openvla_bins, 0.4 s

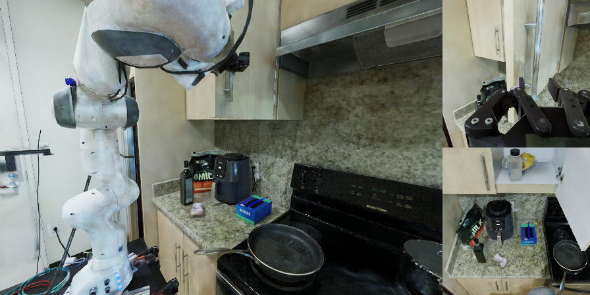R 10 -211 485, 18 -14 97, 98 5 -17, 44. Camera 576, 1 -99 -15

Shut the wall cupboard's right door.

129 128 128 128 128 128 129
